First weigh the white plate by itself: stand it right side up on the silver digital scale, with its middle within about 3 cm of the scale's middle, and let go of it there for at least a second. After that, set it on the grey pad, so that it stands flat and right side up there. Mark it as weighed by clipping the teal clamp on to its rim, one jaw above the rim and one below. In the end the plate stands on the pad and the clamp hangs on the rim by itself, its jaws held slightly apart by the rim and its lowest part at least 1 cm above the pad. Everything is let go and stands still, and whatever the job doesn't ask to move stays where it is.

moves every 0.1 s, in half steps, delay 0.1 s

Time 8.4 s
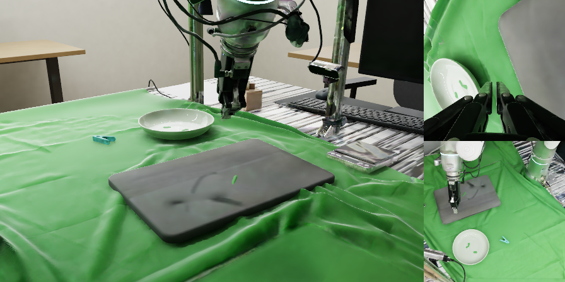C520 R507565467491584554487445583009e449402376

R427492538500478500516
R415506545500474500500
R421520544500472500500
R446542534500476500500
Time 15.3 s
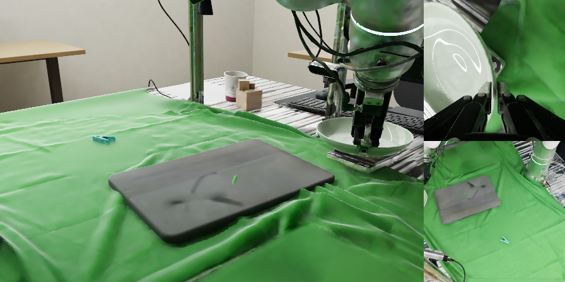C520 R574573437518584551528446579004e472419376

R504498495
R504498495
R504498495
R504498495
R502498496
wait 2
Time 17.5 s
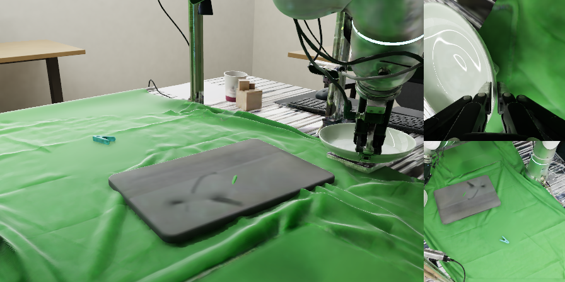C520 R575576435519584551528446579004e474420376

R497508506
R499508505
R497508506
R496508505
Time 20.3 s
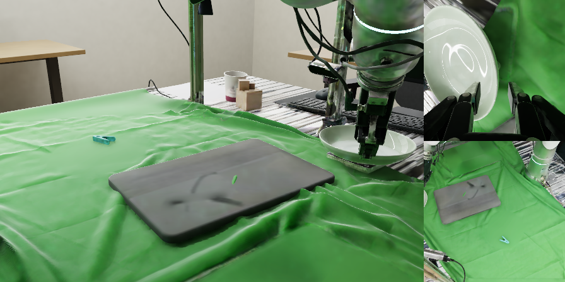C520 R574572433519584551527445579031e471417374

R500502493
R502502492
R502502492
R502502492
R501502495
hold
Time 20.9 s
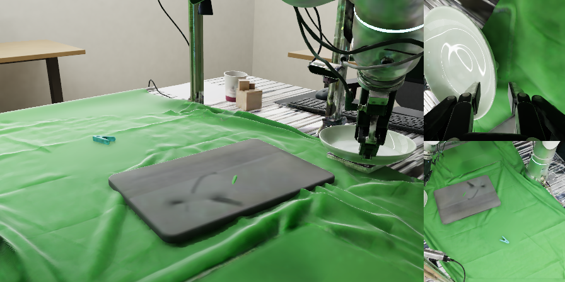C520 R574572433519584551528445579031e471417374

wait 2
R501502502
R502506503
R502512508
R505516513
R505520520
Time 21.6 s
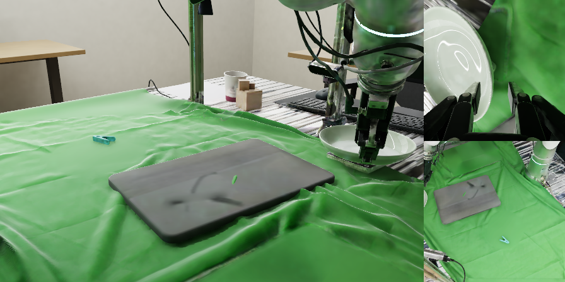C520 R574574432518584551528446579031e472418374

R504520523
R502514520
R503508517
R503500512
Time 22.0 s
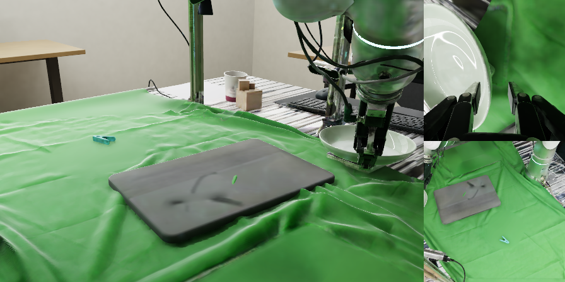C520 R575578434518584551529446579031e474421376

R502498511
R501496509
R501496509
R501496509
R501496509
R500498507
R500498504
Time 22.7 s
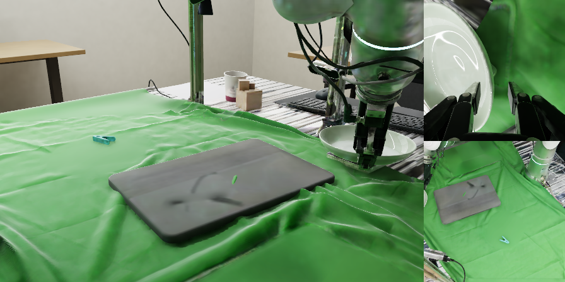C520 R575578435518584551528446579031e475421376

hold
hold
hold
R500500500500500500470
R500500500500500500470
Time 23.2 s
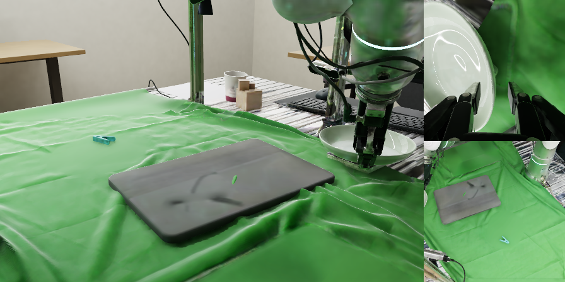C520 R575578436519584551528446579030e475421376

R500500500500500500472
R500500500500500500490
hold
hold
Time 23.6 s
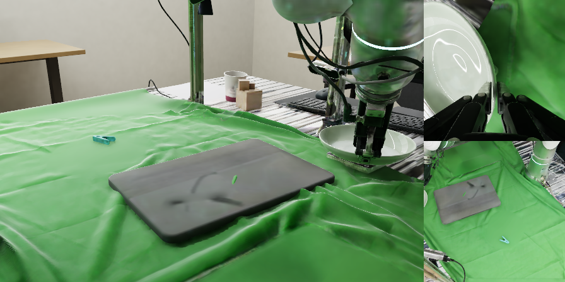C520 R575578436519584551528446579004e475421376

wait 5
R497490499500496500497
R497482499500490500497
R493458495500478500497
R492438491500470500497
R477434481501460497497
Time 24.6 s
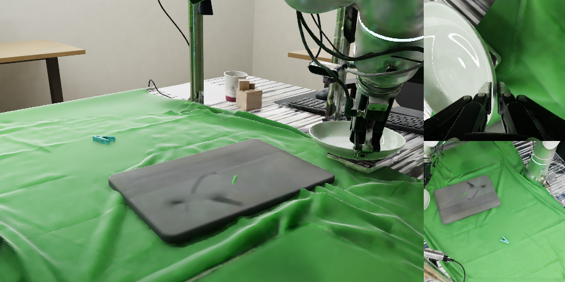C520 R571574436511584553519446582004e473419373

R457444474502452496497
R425468463503448501497
R408486457501446502497
R400494456500444500497
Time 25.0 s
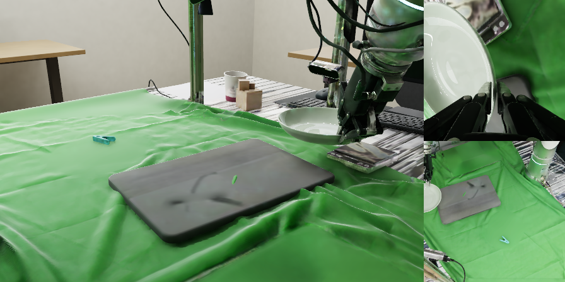C520 R559566430491584553486446583004e470415365

R394496458501444502497
R396502461499446503497
R403508461499448503497
R414520472501452502497
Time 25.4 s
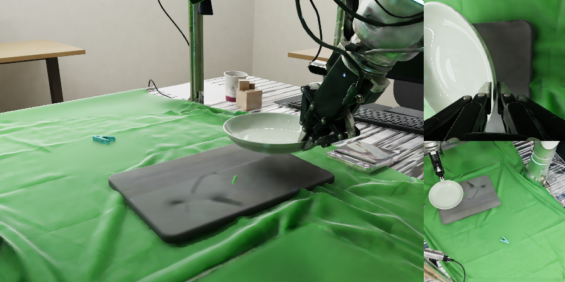C520 R538565422470584545452446570004e469413361

R426532476501458502497
R442542480499466503497
R454546485498472504497
R468534493498480504497
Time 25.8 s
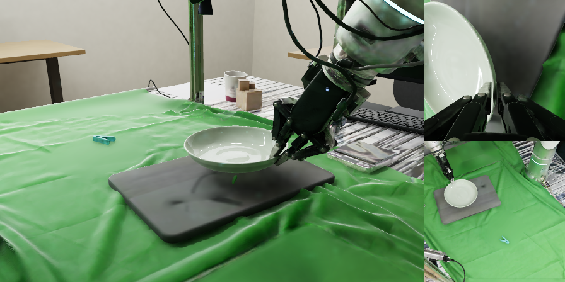C520 R526571417459584535434446553004e470415361

R478522499499488503497
R493510500
R499504498
hold
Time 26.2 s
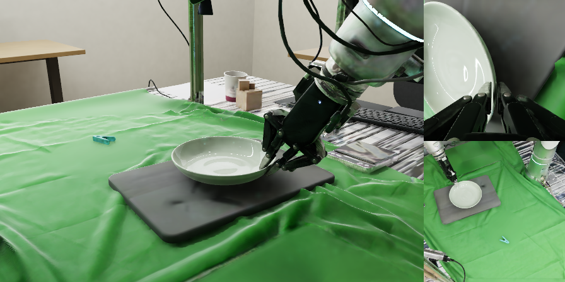C520 R523575416455584531431445548004e472417363

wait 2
R499504498
R499506498
R499508498
R499508498
R499508498
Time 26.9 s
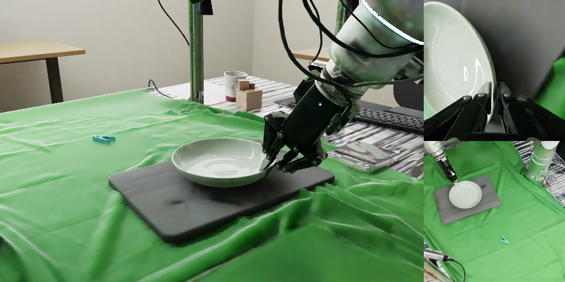C520 R523576416455584531431446548004e473417363

R500506500
R500506500
R499508498
R499508498
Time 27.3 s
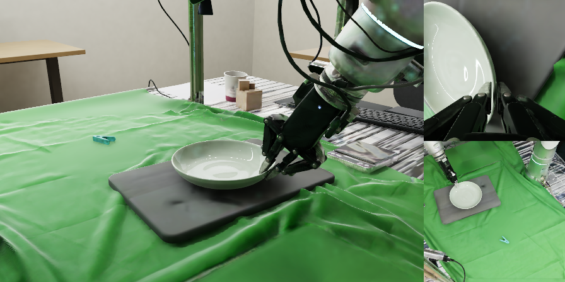C520 R523577416455584531431446548004e473418363

R499508498
R499508498
R499508498
R500500500
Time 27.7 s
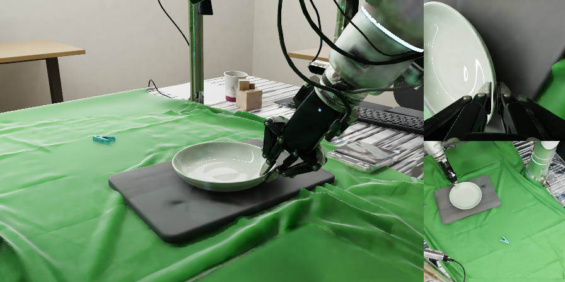C520 R523578416456584531431446548004e474418363

R500500500
hold
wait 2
R499500498500500500540
R499500498500500500540
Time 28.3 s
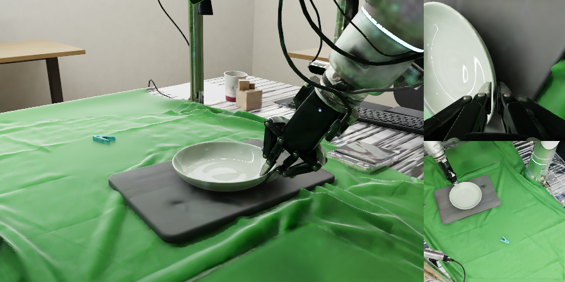C520 R523578416455584531431446548004e474419363

R499500498500500500539
R499500498500500500525
R499500498500500500512
hold
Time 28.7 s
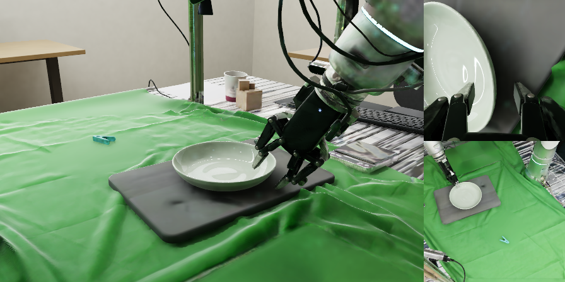C520 R523578416455584531431446548044e474418363

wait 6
R503494498
R509488495
R519470489
R530454485
R513450502506492494500
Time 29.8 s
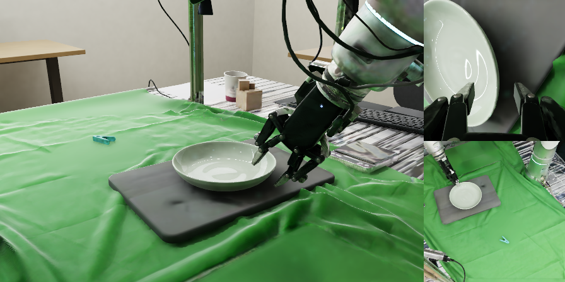C520 R523575415454583531431445547045e473417362

R489452520509482492500
R436464553516466491500
R400474579519456489500
R377484590520454491500
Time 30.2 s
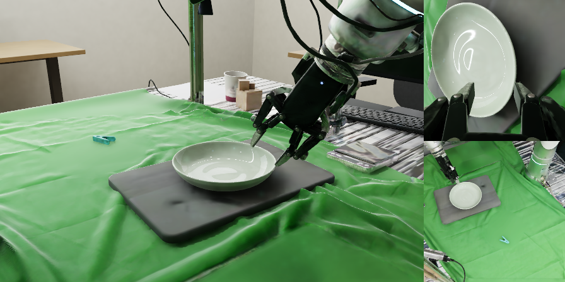C520 R520567420456584531421447530045e468413361

R372488591520452491500
R375494587520452491500
R375498587520452491500
R372500586520452491500
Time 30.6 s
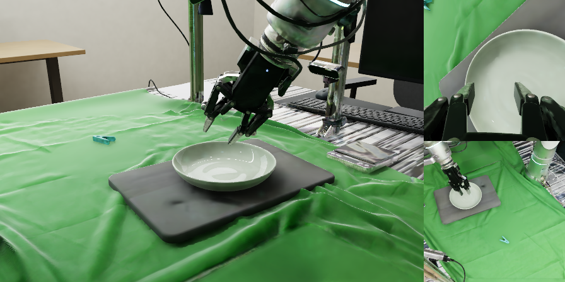C520 R499565436453584528412453494045e461407364

R374500585521450488500
R374498585521450488500
R373498584520452491500
R373498584520452491500
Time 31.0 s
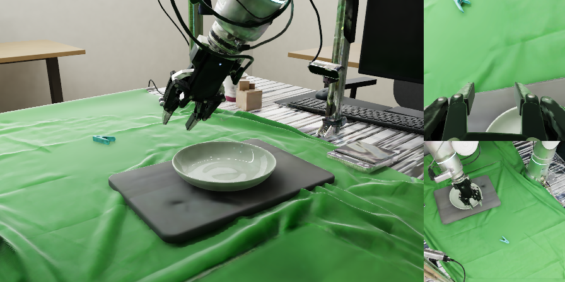C520 R477565453452584525416465458045e456404367

R374500583519452489500
R374498583519450489500
R373498584519450489500
R381506578520452491500
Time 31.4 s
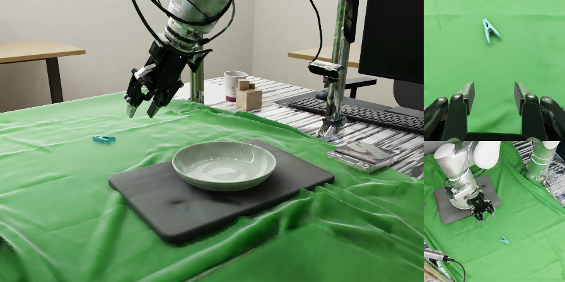C520 R456565469453585521433481429045e455404373

R385512572520452491500
R420536545517460493500
R448554521513466495500
R475552501507480496500
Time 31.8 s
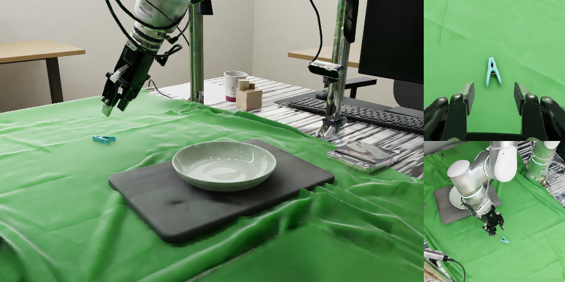C520 R440569482454586519458497409045e456407381

R485540497503488498500
R494520497
R496508498
hold
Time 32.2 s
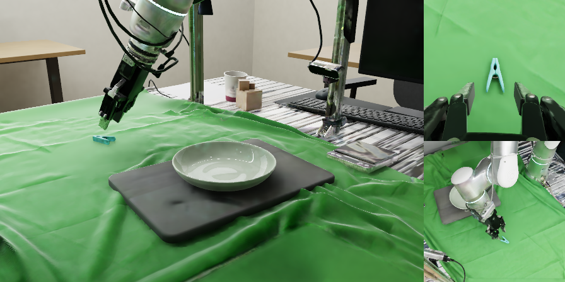C520 R438575482453587518465500406045e460411385

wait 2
R498506501
R498510501
R499522498
R499530498
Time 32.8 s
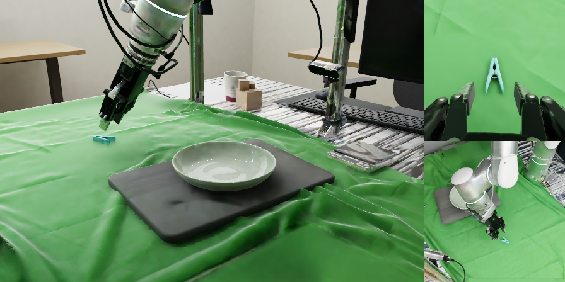C520 R438577482454587518465501406045e460412385

R497536495
R497536495
R497528495
R498518497
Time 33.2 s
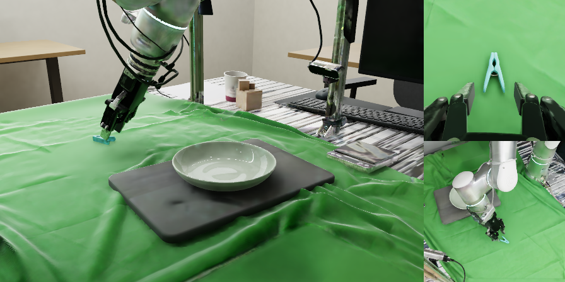C520 R438583482454587518465501406045e463415388

R499508498
hold
hold
hold
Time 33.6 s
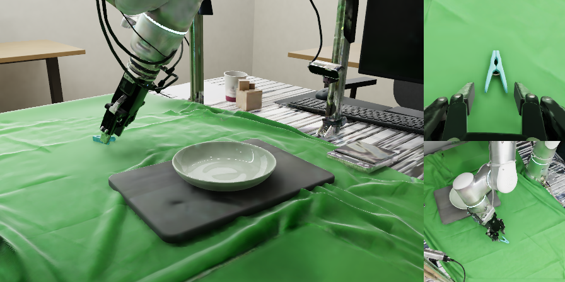C520 R438584481453587518465500406045e464416389

R500500500500500500460
R500500500500500500460
R500500500500500500460
R500500500500500500475
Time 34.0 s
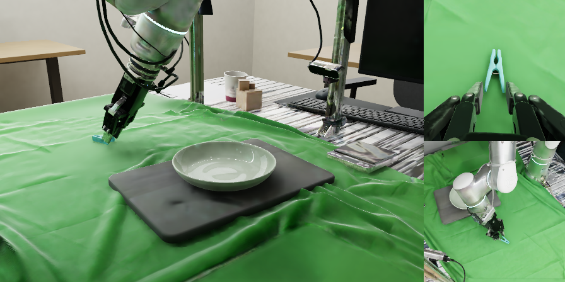C520 R438584482453587518465500406018e464416389

R500500500500500500490
R500500500500500500490
R500500500500500500490
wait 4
R500492500
R500486500
R502464499499502498490
